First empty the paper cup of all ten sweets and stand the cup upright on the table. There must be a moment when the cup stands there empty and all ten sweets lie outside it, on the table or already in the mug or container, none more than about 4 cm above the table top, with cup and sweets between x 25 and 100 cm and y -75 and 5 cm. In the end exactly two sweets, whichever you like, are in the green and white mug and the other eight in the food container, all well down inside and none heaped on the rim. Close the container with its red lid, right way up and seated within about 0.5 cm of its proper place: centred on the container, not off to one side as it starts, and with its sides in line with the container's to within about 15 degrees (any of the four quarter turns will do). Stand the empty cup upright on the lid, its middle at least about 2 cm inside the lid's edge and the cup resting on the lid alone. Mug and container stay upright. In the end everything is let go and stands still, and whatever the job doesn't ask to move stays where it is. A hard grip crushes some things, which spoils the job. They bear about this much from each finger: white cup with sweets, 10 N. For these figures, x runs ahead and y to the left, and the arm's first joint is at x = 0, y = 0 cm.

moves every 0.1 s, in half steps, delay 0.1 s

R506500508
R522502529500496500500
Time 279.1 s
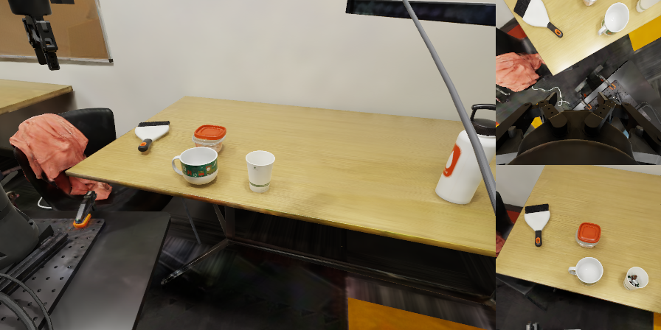C531 R378536423496600497571500430085

R547508563500492500500
R579518603502486499500
R612532642502480499500
R646552676504474498500
R677578701504470498500
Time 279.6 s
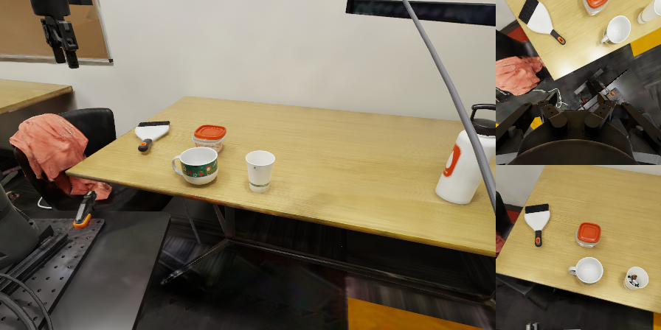C531 R386537434497600498575501434085

R644568661502476499500
R661592668502474499500
R677618671502472499500
R644602634502478499500
R661630641501474497500
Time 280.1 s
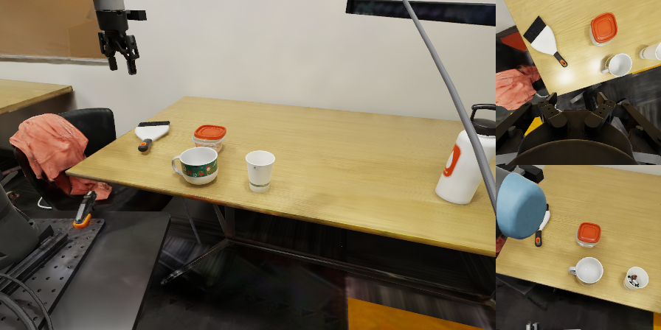C531 R409549461498600499583501445085

R671654638501474497500
R636628607501478497500
R645650607501478497500
R644660596501478497500
R640666589502478499500
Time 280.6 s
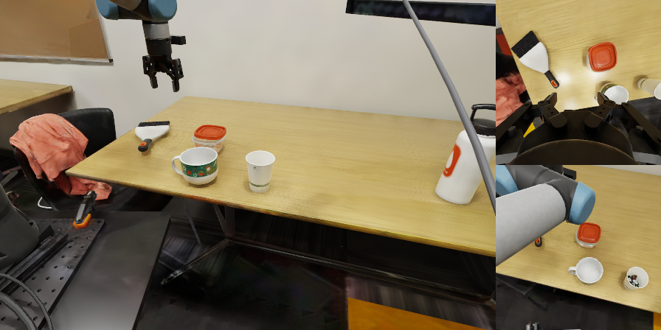C531 R432568480499600500590501456085

R627658573500480500500
R599628554500484500500
R565588533500490500500
R537554519500494500500
R520530508
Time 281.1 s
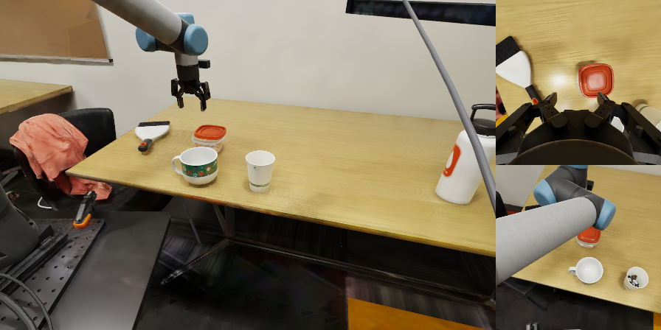C531 R449588490500600500593500464085

R508518502
R504510500
R502508499
hold
hold
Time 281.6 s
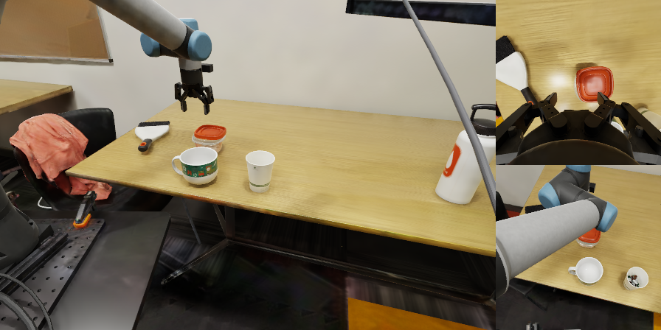C531 R451591491500600500594500465085

hold
hold
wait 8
R499508498500498500460
R499518498500494500460
R499528498500492500460
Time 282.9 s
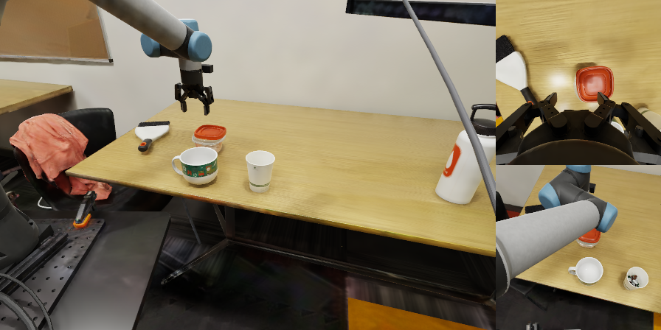C531 R451591491500600500594500465085

R500532500500492500490
R502536499500492500460
R502536499500492500460
R502536499500492500473
R502534499500492500473
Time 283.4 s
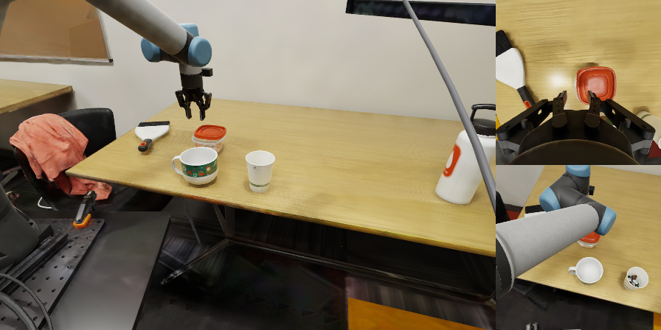C531 R450595491500600500595500469042

R502532499500492500478
R502530499500494500491
R502528499500494500500
R502526499
R502524499
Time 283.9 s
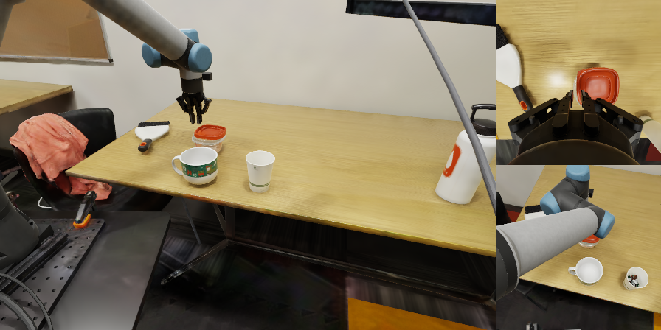C531 R450599491500600500596500472018

R502522499498496501500
R502522499
R502520499
R503518501500496500500
R504516500
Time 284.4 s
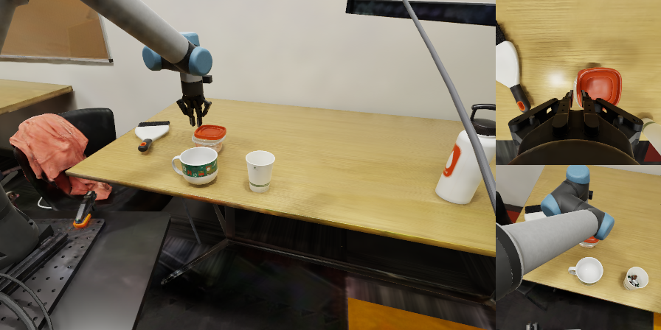C531 R450601491500600500596500474018

R504516500
R504516500
R502516499500496500500
R502516499
R502516499
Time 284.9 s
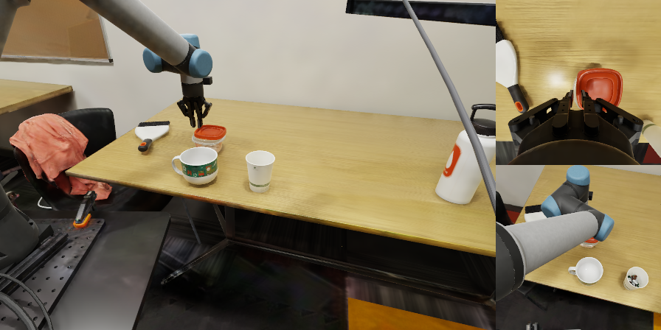C531 R450602491500600500597500475018

R502516499
R502516499
R502516499498498501500
R502516499
R502514499
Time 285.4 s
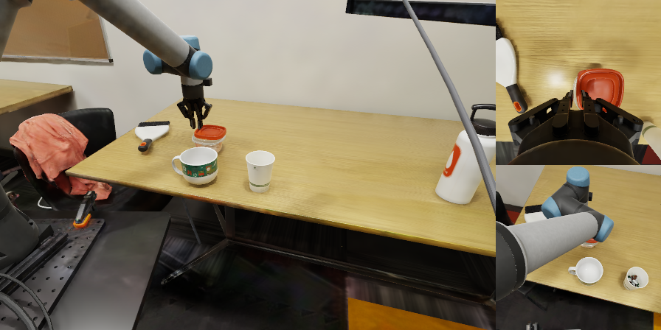C531 R450603491500600500597500476018

R503512501
R503508501
R503506501
R503506501
R502504499
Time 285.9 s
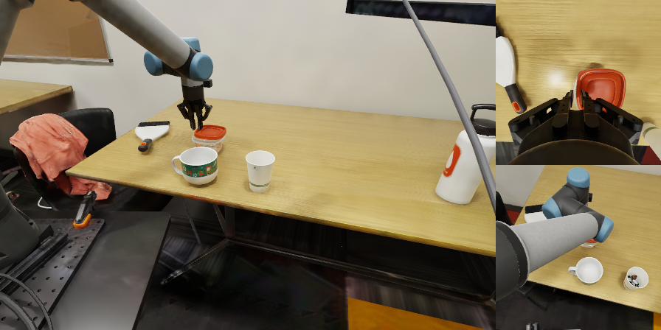C531 R450605491500600500597500477018

hold
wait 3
R502502499500500500482
R502502499500500500482
R502502499500500500482
hold
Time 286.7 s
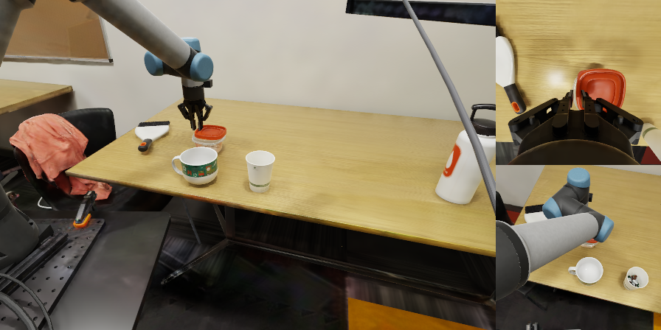C531 R451605491500600500597500477014

R501478497500500500490
R503454496500500500491
R516426492500500500491
R529402487502500499491
R539398484
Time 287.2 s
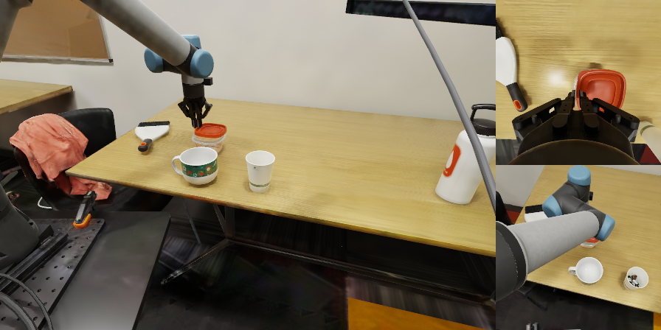C531 R451601490499600499597501477009

R543400484
R534424487
R523446492
R512464496
R506478499
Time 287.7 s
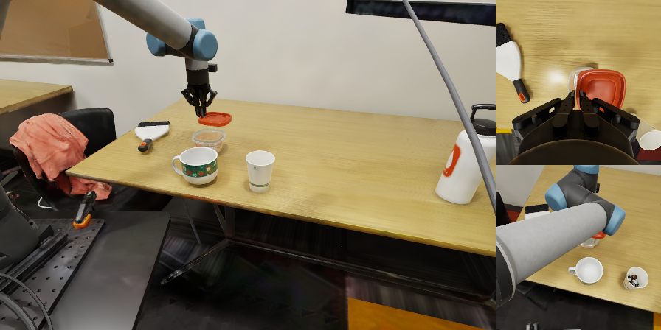C531 R456590488499600500597500477009

R503484501
R502486499
R500488500
R500492500
R500496500
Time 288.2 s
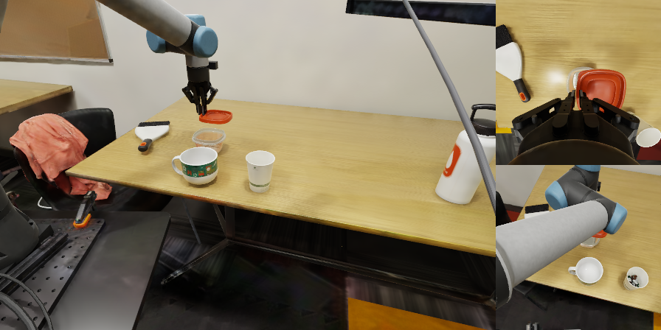C531 R457588488500600500597500477009

hold
hold
R498504501
R498504501
R498504501
R498504501
R500504500
R500504500
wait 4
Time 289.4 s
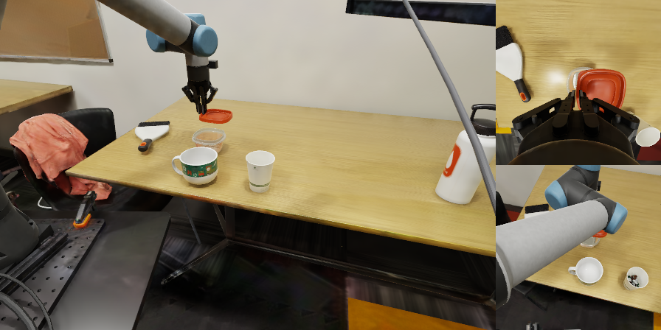C531 R457587488500600500597500477009

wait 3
R559538487
R685628447503496496491
R681626449
R775700395506494494491
R719660409504496495491
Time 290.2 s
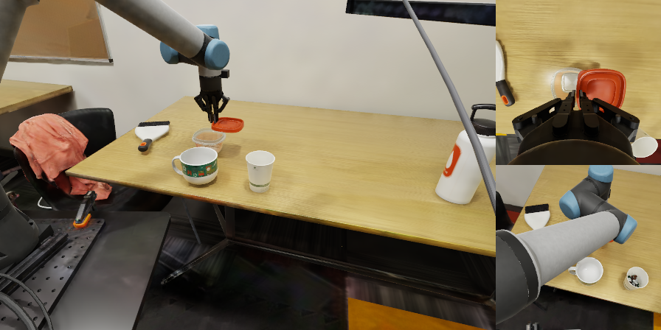C531 R471597485500600501598500478009

R665622424
R651616418
R602580441
R574558456
R544534472
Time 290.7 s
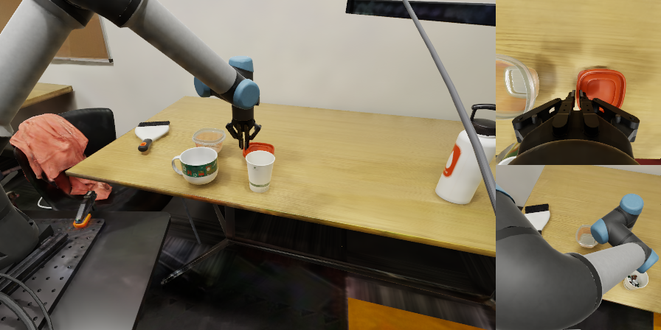C531 R497617473502600502598498479009

R524518485
R511506494
hold
R496494505
R492492506
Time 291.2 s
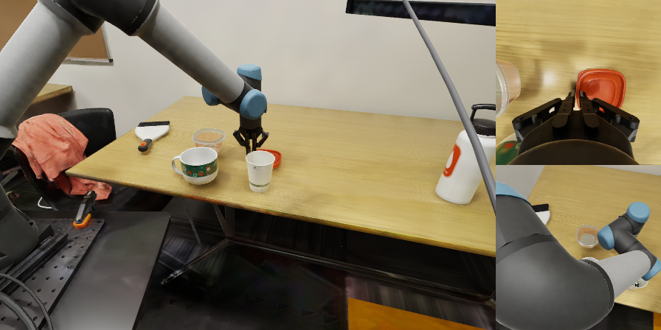C531 R502621470502600503598498479009

R491492505
R491492505
R493492504
R496494502
R498496501
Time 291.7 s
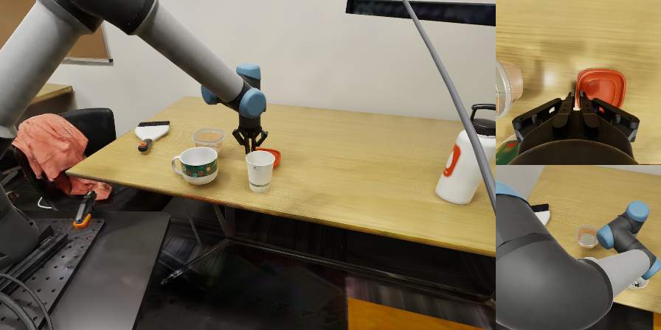C531 R501621470502600503598498479009

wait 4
R501506497
R501508497
R501510497
R502512499
R502514499
R502514499
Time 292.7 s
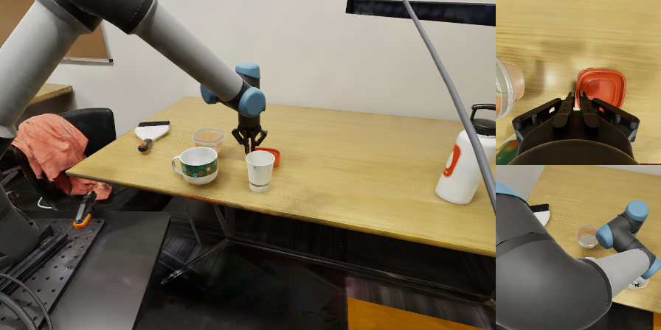C531 R501620470502600503598498479009

R502516499
R502516499
R502516499
R501516497
R502516499
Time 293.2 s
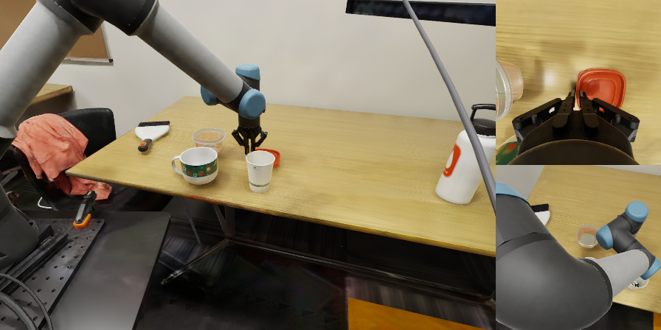C531 R501622470502600503598498479009

R501516497
R501516497
R501516497
R501514497
R501514497
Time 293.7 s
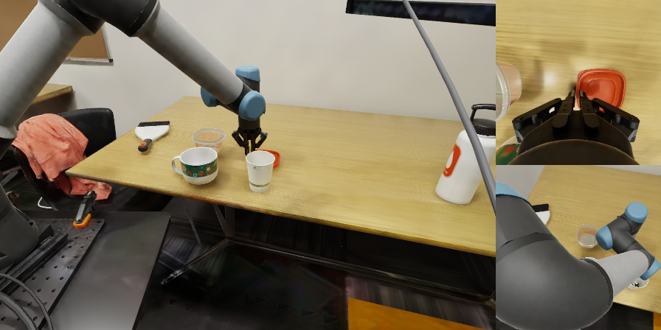C531 R501623470502600503598498479009

R501512497
R501510497
R501510497
R502506499
R500504500
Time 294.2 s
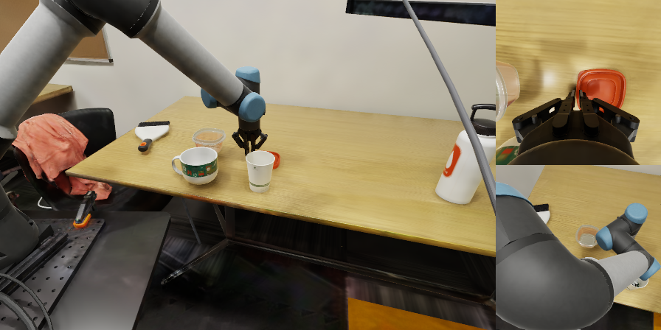C531 R501624470502600503598498480009

hold
hold
R500502500502500499540
R500502500502500499540
R499502498500500500540
R497502499500500500540
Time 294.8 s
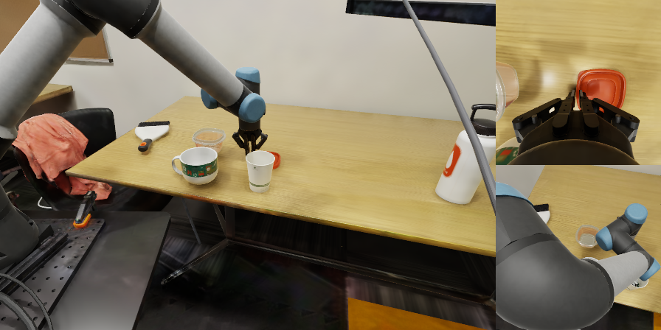C531 R502624470503600503598498480012

R498476496500500500540
R498448496503498501540
R502426478516494501539
R507410462530490500536
R511408444541486501533
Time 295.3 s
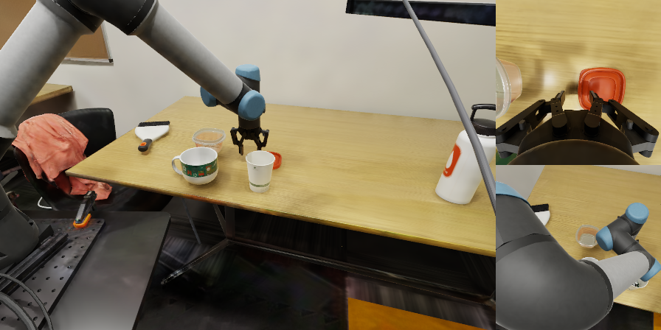C531 R501621469502600505598499480058

R515408433552484500521
R516410428556482500507
R516410424561482499500
R516410424561480499500
R517410421561480499500
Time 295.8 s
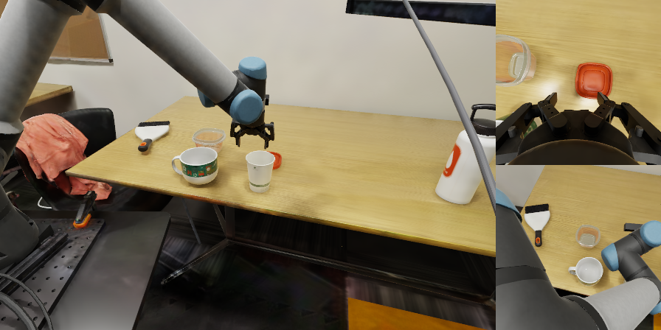C531 R503609459499595530599504489085

R517410421561480499500
R517410421563480499500
R516410419563482499500
R516410419563482499500
R516410419563482499500
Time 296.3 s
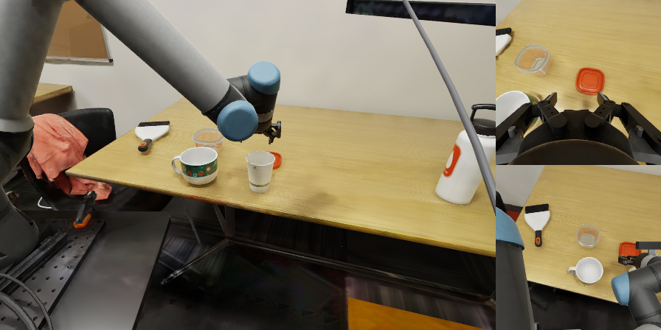C531 R505597447494581558600507501085

R516410419561482499500
R518410418561482499500
R517410416561482499500
R516414419561482499500
R517414421559482500500
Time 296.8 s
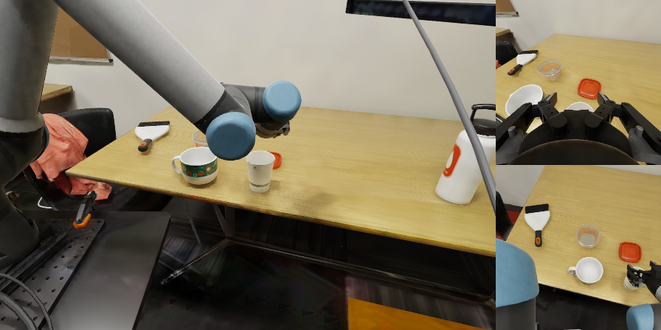C531 R507586435486559579599505513085

R517422430552486500500
R516430440545488499500
R512448458531492499500
R508464473520496499500
R506478486511498499500
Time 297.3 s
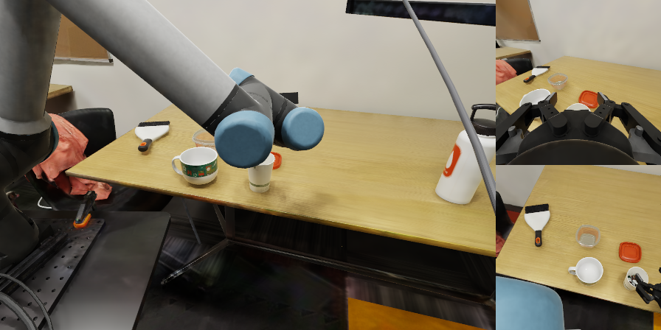C531 R509576425480538590598501522085

R503486494
R504492498
R502494499
R503494501
R503496501
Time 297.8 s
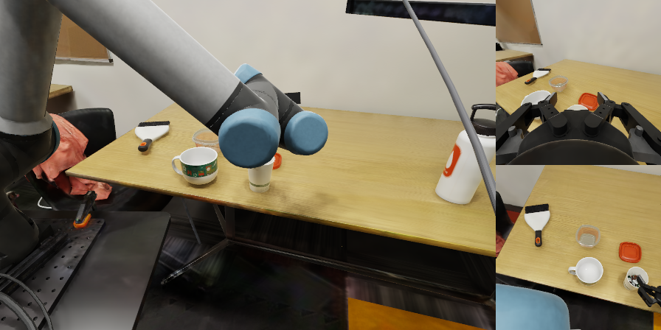C531 R510574424479535591597500522085

hold
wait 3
R506546490
R515646469
R511744449
R509726452
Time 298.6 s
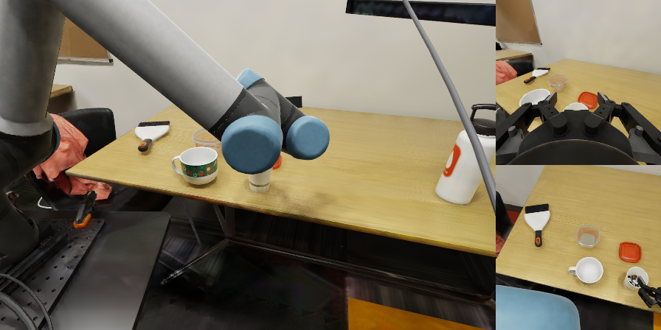C531 R511579423479535592598500522085

R498722454
R492654468
R491600480
R492558489
R494532494
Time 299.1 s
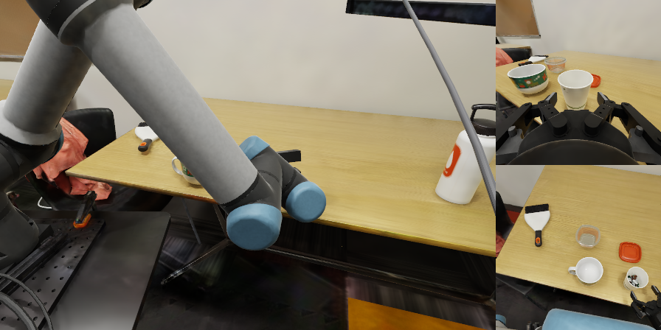C531 R512607417479535592598500522085

R495516496
R497504499
R498494501
R501490502
R501488502
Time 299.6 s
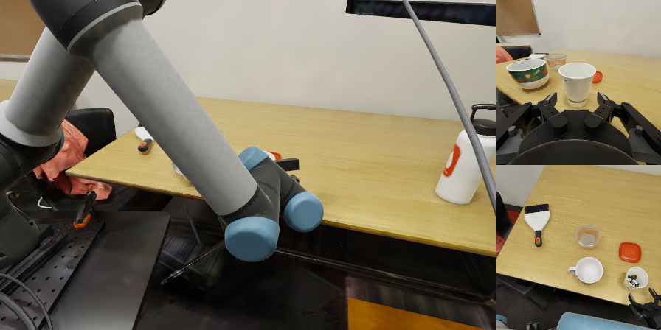C531 R511612416479535591598500522085

R501488502
R501490502
R501492502
R501496502
R499498514
R497500524
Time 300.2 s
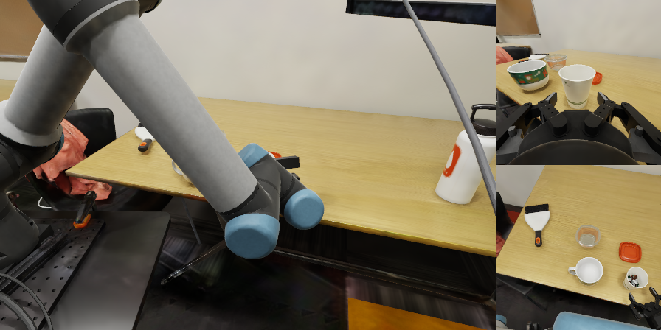C531 R511610416479535591598500522085

R495502532
R494502535
R494506535
R493508533
R494510531
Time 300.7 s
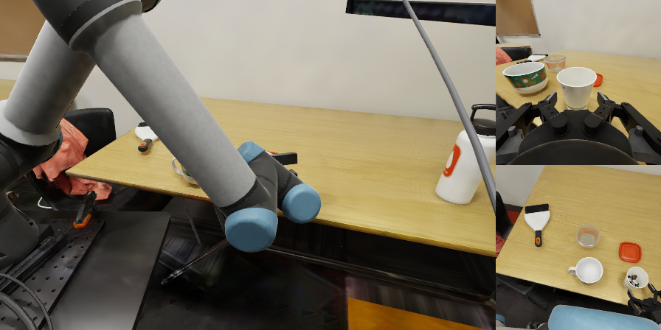C531 R510610420479535591597500522085

R493512529
R493514526
R493516524
R493516522
R494516519
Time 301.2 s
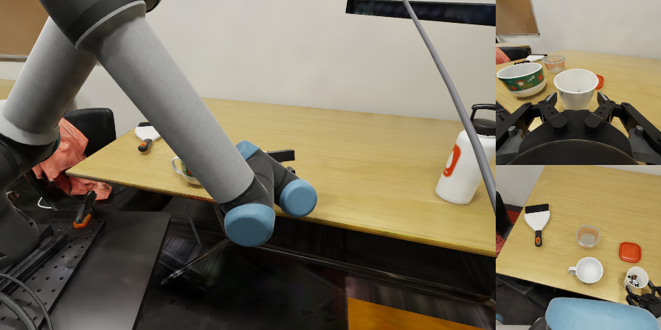C531 R510610425479535591597500522085

R494516519
R496514514
R495512512
R497512511
R497512511
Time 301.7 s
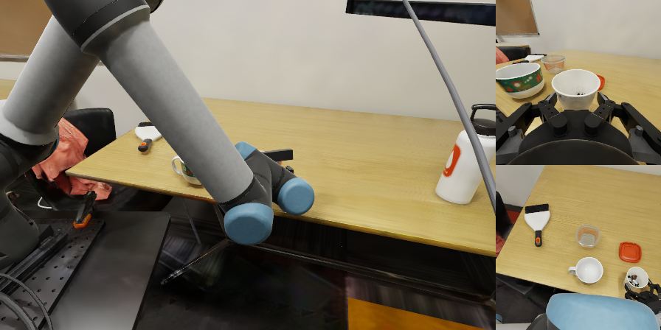C531 R509611427479535591597500522085

R497512511
R497512511
R496512509
R496512509
R496512509
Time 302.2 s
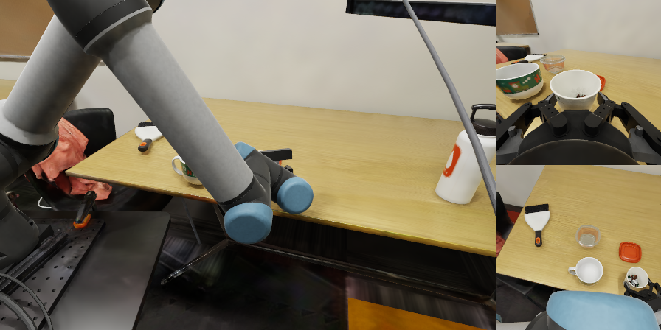C531 R509612428479535591597500522085

R496512509
R498512508
R497512506
R497512506
R497512506
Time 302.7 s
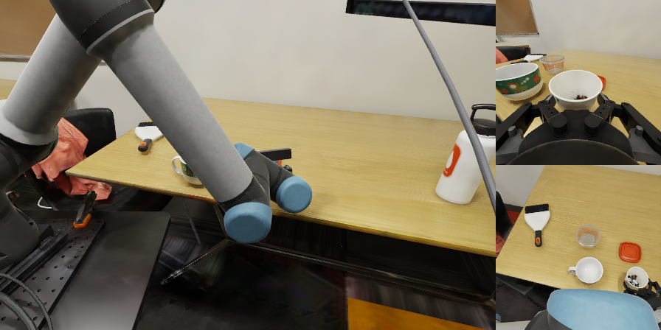C531 R508612430479535591597500522085

R496512509
R496512509
R497512506
R497510504
R498510501
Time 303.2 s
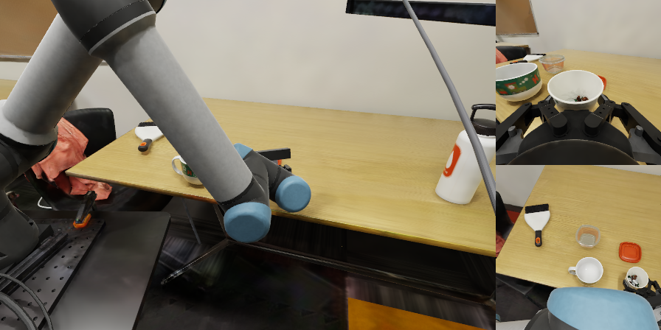C531 R508613431479535591597500522085

R498510501
R498510501
R498508501
R498506501
hold
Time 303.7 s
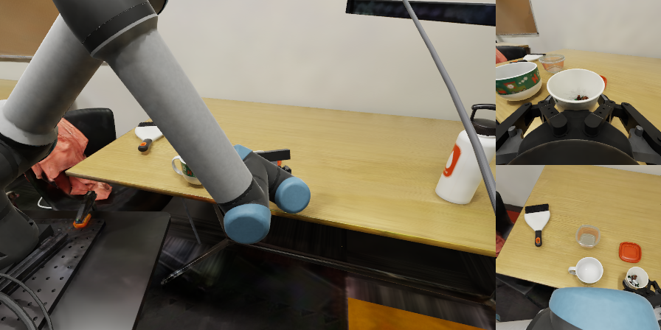C531 R508613431479535591598500522085

hold
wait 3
R503494489
R506490477
R507486467
R512482458
